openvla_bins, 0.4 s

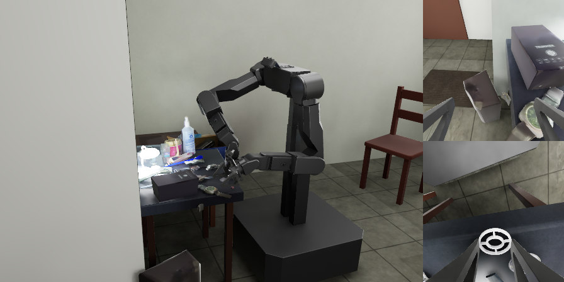R 103 169 1926, -1 94 34, 2 34 -94, 38. L 34 172 1671, -86 48 -17, -34 -30 89, 99. Camera 832, 0 -94 -34

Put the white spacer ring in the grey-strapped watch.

119 102 123 128 140 131 86 128 128 128 128 128 128 251
